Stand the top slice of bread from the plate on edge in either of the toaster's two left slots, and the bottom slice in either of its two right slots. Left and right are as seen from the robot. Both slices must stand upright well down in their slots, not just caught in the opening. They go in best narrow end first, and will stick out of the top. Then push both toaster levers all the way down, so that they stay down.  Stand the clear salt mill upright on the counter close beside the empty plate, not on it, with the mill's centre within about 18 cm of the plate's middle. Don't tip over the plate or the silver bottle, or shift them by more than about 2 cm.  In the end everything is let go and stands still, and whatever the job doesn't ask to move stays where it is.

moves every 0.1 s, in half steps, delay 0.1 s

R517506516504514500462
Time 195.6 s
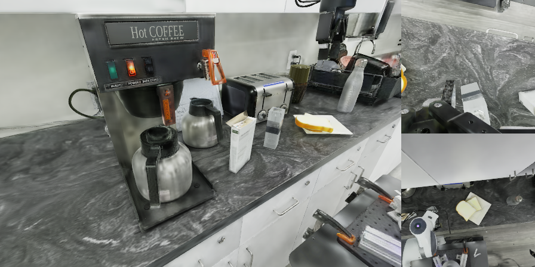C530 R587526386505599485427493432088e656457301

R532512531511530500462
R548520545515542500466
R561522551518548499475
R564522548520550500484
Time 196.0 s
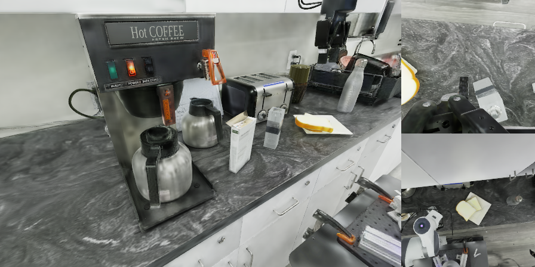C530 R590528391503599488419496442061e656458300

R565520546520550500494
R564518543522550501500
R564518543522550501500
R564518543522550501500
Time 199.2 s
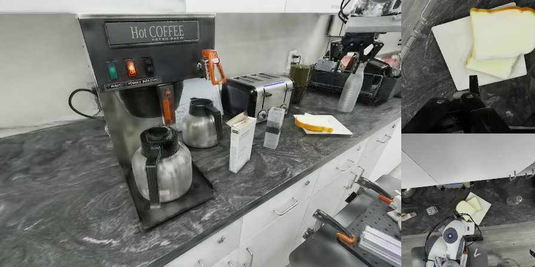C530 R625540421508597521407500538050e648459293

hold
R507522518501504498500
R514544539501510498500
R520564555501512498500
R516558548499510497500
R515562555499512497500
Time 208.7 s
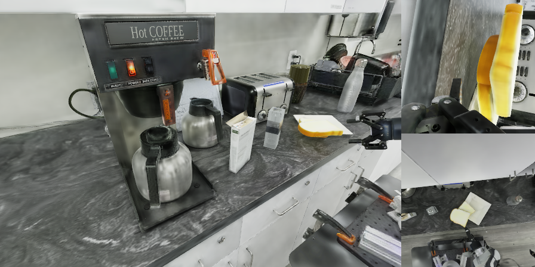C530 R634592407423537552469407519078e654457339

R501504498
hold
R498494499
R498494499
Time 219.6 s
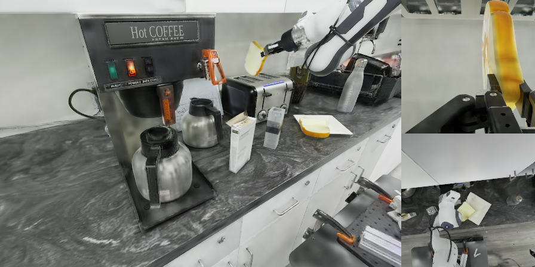C530 R568531475456544578413502450018e635458343

R502504496
R502504496
R502502496
hold
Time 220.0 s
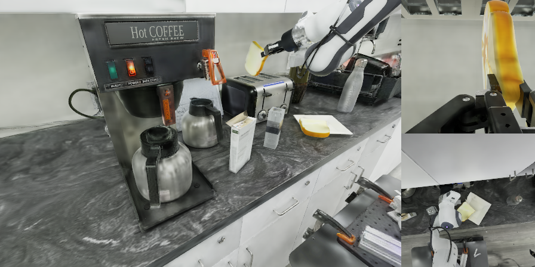C530 R569531475456544578413502450018e635458342

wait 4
R500512500496500500490
R497524501493502501490
R497540503489502500490
R496554505486502498490
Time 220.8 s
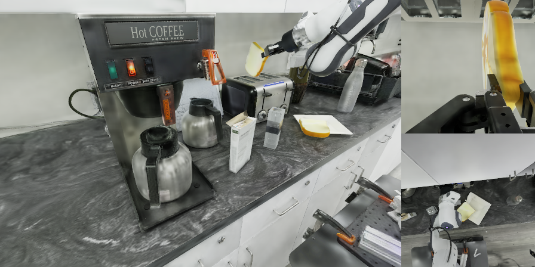C530 R569533474457546578413502450018e635458342

R490566513479502493490
R485572520474500491490
R481554522479500493490
R486544533480500491490
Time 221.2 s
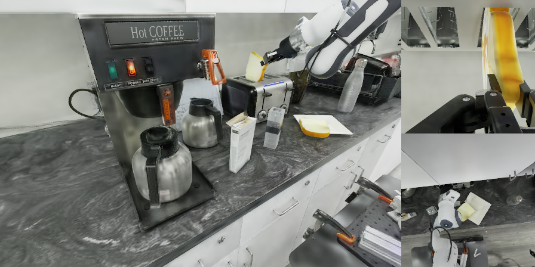C530 R568542472459556572413501450018e636459344

R488540536482502492490
R490540537482502492490
R493534536485502495490
R491532531484502497490
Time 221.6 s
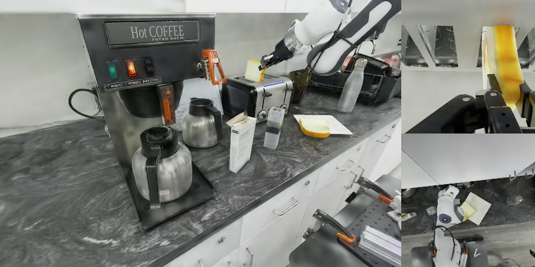C530 R568547474463564567413502450018e638459347

R492528529486502498490
R492526527486500498490
R493526525488498497490
R493524525488498497490
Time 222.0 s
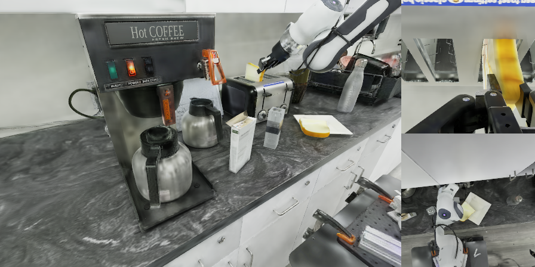C530 R567550475466569564413502451018e640460350

R493522525487500499490
R494514524491500500490
R494506524495500502490
R495502522
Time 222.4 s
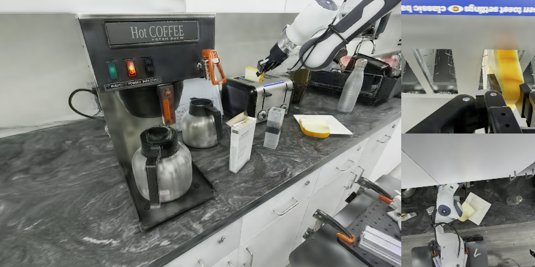C530 R567553476467573560413502451018e642461352

R496500520
R496498520
R496498520
R496498520
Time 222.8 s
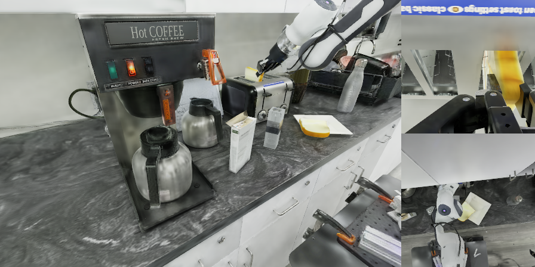C530 R566553476467573560413502451018e642462353

R497500516
R498500510
hold
hold
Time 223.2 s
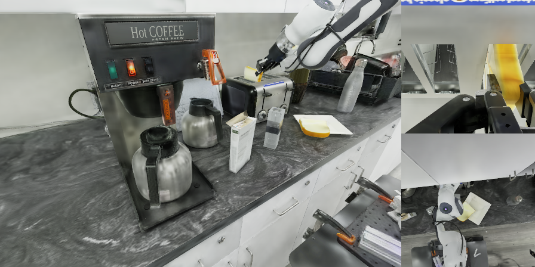C530 R566553479466573559413500451018e643463355

hold
R500498496
R500498496
R502498496
R502498496
R502498496
R502498496
R502498496
R503500497
R503500497
R503500497
R503500497
R503500497
R503500497
R503500497500500500539
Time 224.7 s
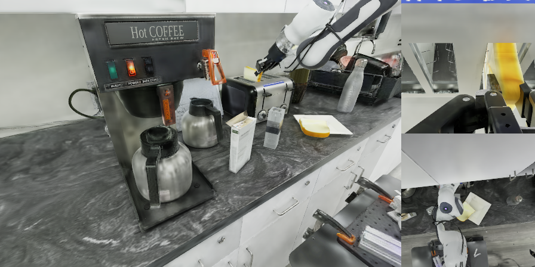C530 R566553479466573559413500450018e643463356

R503500497500500500539
R503500497500502500538
R503500499500502500528
R502498501500502500520
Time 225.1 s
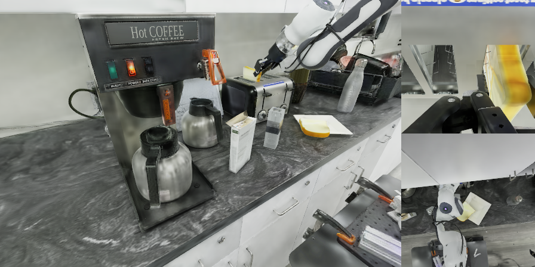C530 R566553478466573559413500450041e643463355

R502498501500502500511
hold
hold
hold
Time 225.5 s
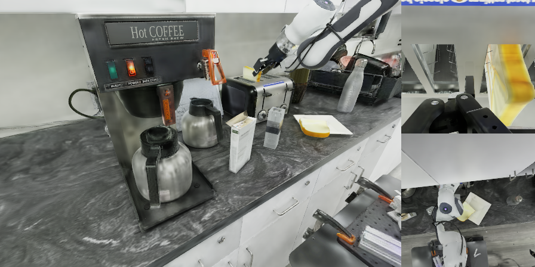C530 R566553478467573560413500451057e643463355

hold
hold
hold
hold
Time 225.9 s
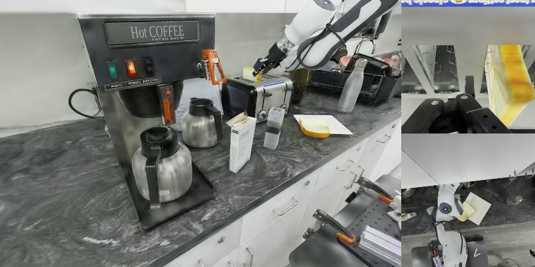C530 R566553478467573560413500451057e643463355

hold
R504500495496504500500
R509500489493510501500
R520500469485522500500
R527500453478534499500
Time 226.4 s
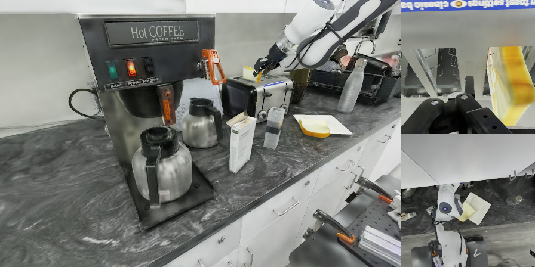C530 R567553478468574559411498454057e642462354

R541498437473540497500
R552496427472540494500
R568496425472534490500
R579500425472526484500
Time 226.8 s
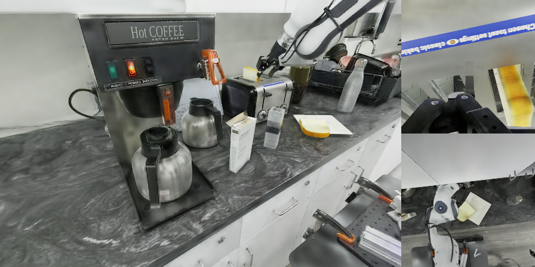C530 R572554470479583552404493473057e638459345

R576500435475518482500
R579502439477512483500
R578504440477508483500
R585506441474506484500
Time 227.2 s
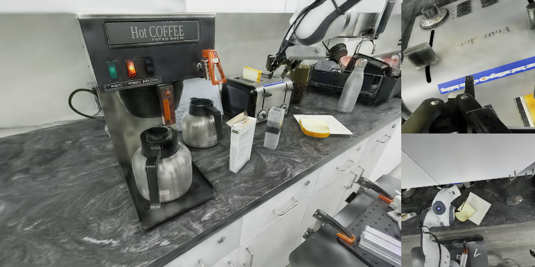C530 R582554460491591541401496487057e633456332

R585508441476506490500
R583510440478506495500
R572512446481504498500
R566520444485504509500
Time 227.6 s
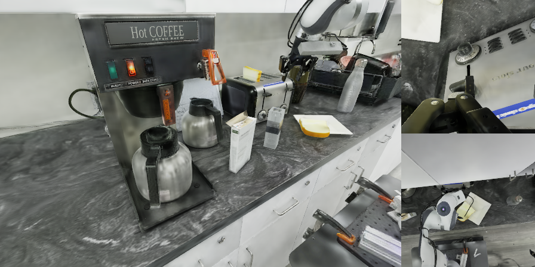C530 R594555451497596529400499494057e630456324

R564528443488504519500
R551526453490502518500
R555534450494504524500
R552538446497506531500
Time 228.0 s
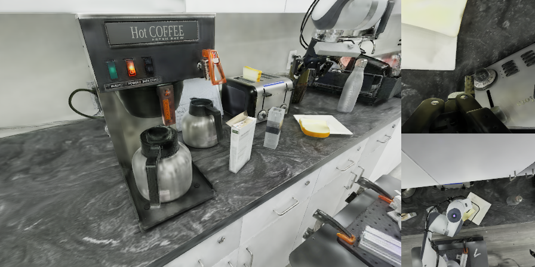C530 R603557443490597523401489500057e630456318

R541534457500502526500
R548536455501504529500
R551540454503508534500
R542534464504506526500
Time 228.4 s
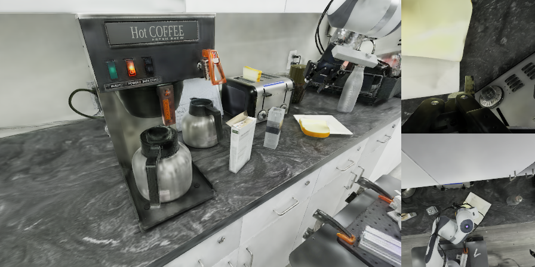C530 R610561436474594521404472507057e631456313

R551540459503506528500
R551542453502508531500
R541536461502504525500
R548540455501506529500
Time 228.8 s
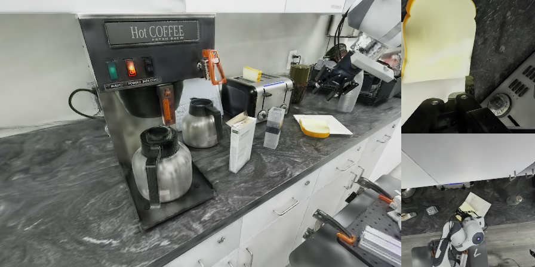C530 R617566430459588524412455513057e634455309

R550540450500508535500
R540534459501506527500
R546540455500508530500
R548546451500510535500
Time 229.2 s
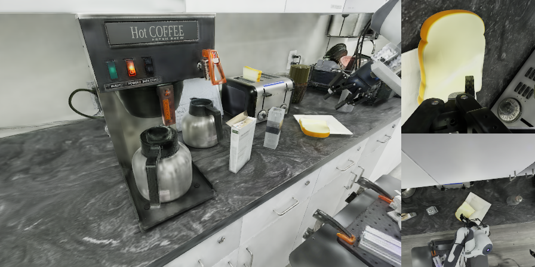C530 R623571423444578527423439519057e638455309

R547560453504514541500
R548574455506518542500
R534588467507518538500
R521594477507518534500
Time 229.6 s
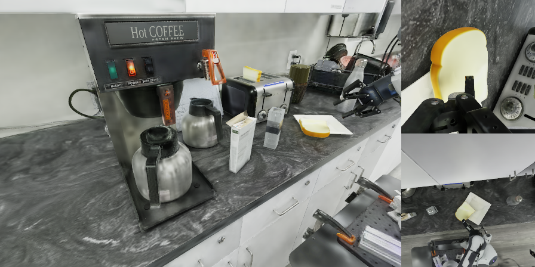C530 R628577416430562535442422523057e642455312

R513590486506514527500
R510584493505512519500
R511574496504510515500
R510566498504508511500
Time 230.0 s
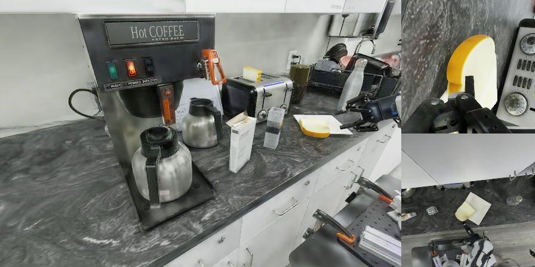C530 R627584414426551543455414524057e646454322

R511558496503506508500
R512552497502504505500
R512548497502504505500
R512548499502504505500
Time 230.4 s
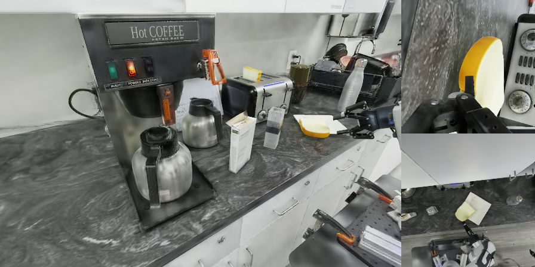C530 R627589414424545547461411523057e649455331

R512548499502504505500
R512546497
R512542497
R513536499
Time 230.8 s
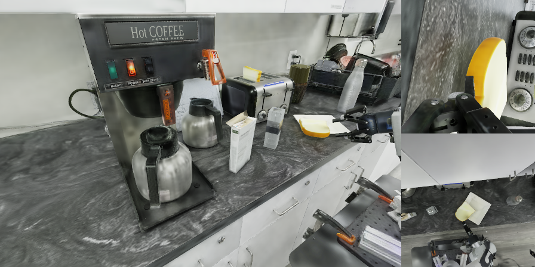C530 R626591413424541550465409523057e651456336

R513530499
R513528499
R513528499
R512526499
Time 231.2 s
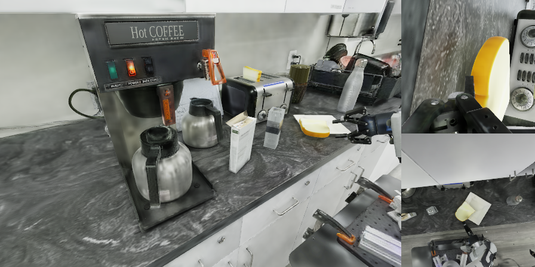C530 R627592414424541550465409523057e652457338

R505522498
R501514498
R496506498
R496498498
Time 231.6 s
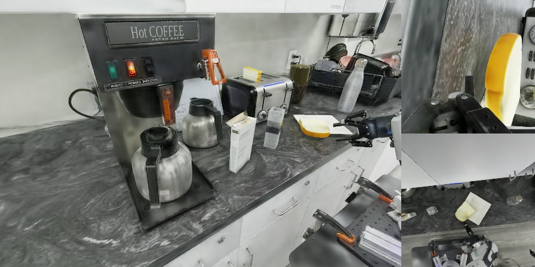C530 R629596413425542550465409523057e653458341

R496494498
R499494497
R499494497
R499494497
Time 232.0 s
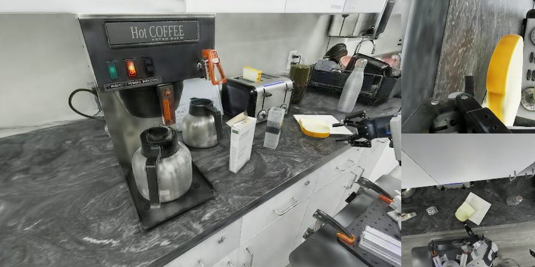C530 R628596414424542549464409523057e653458342

R499494497
R499494497
R499494497
R499494497
R499496497
R500496496
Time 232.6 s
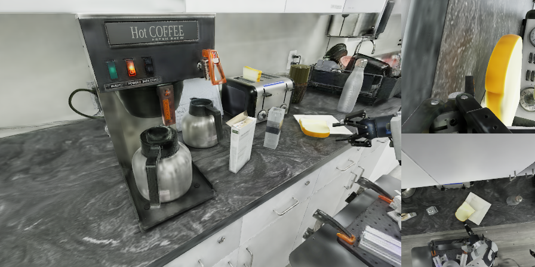C530 R628596414424542549464409522057e653458342

R500498496
R500500496
hold
hold
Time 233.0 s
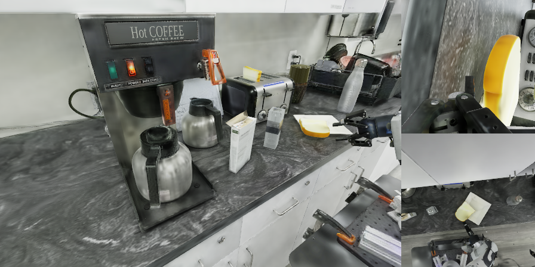C530 R628595413424542549464409523057e653458341

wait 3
R494506504
R487512510
R481520514
R477526518
R473528523
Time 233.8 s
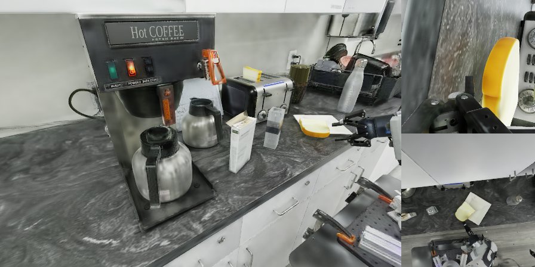C530 R627595413424542549465409523057e653458341

R469530526
R469528530
R470526533
R474524530
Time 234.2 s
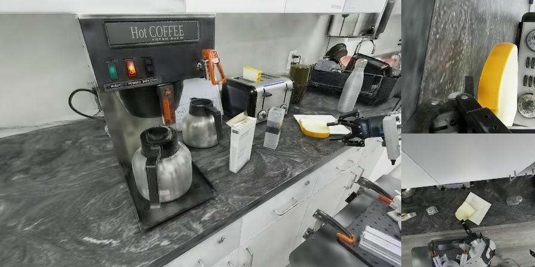C530 R623596415423541549466409524057e652458343

R476524529
R482524525
R486524522
R492524518
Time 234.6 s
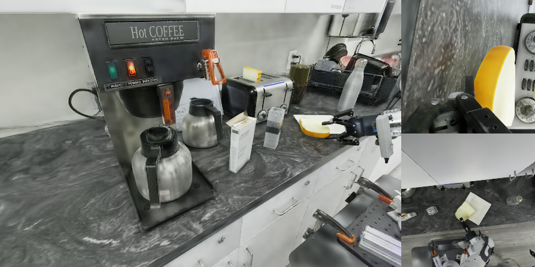C530 R620596417423541549466409523057e651458344

R495524517
R497524516
R497522516
R496516514500502496493
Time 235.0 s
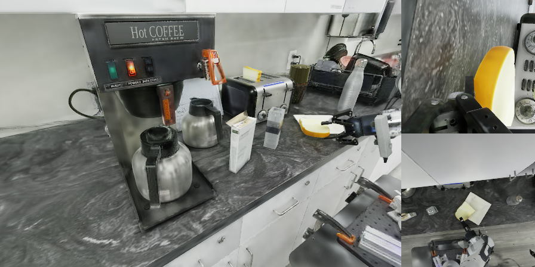C530 R619596418424541550466409524057e651459344

R495506511502500496493
R497494507501500498484
R499482506501500498488
R500472504501500498479
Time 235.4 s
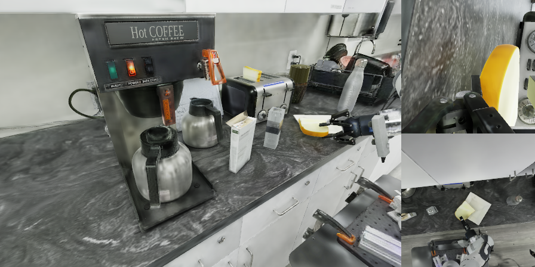C530 R619597419424542550465409524038e650459345

R501462503501500498487
R500452500500500500464
R497446497498500499474
R498442490498500499475
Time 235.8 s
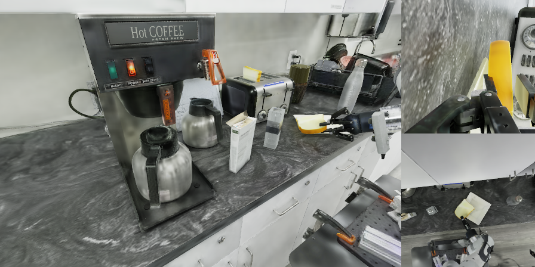C530 R619593421424542550465409523021e650458342

R496438485498498499484
R494430484498498499489
R493424486498498499489
R490414493498500499489
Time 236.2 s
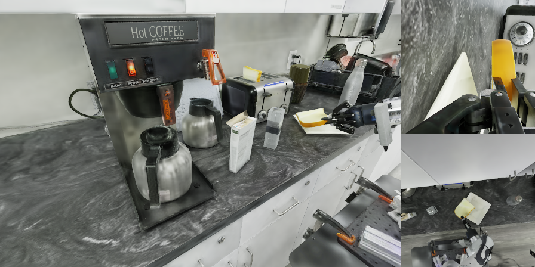C530 R619586422424542550465409523011e647456333

R485406500
R485426495
R488452488
R493476482
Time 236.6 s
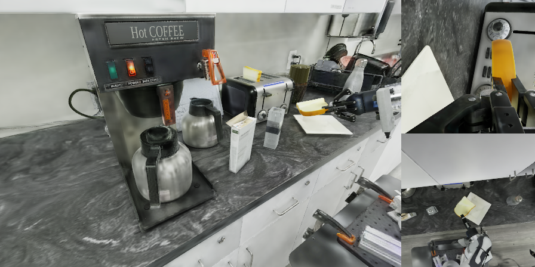C530 R618574425424542551465409523011e645454322

R498492480
R499498482
R498498484
R499496488
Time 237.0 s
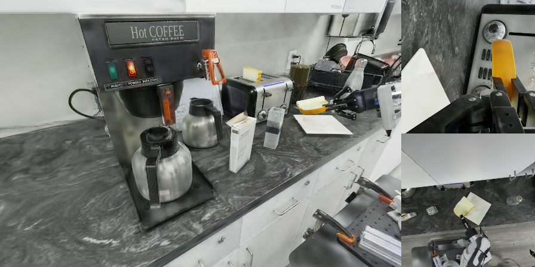C530 R617574423424542550465409523011e644454318

R499494493
R500494496
R501496498
hold
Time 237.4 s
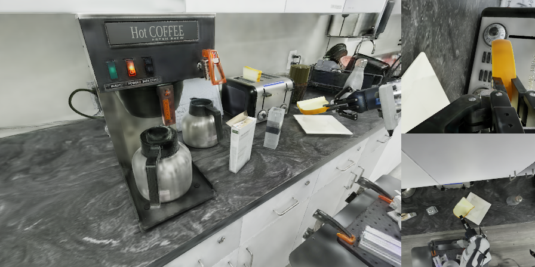C530 R617573422424543550465410524011e643454317

hold
hold
hold
R497468516494504515490
R492436529489510530490
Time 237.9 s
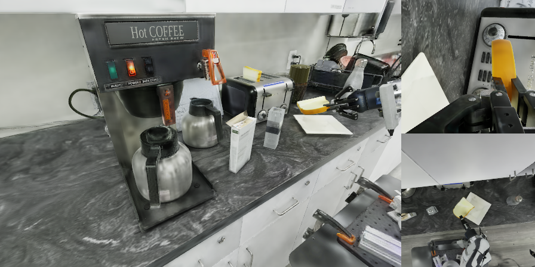C530 R617573422424543550465409524011e643454316

R488402543486514542490
R486384551485514548490
R485376555485516550490
R487376555484516552490
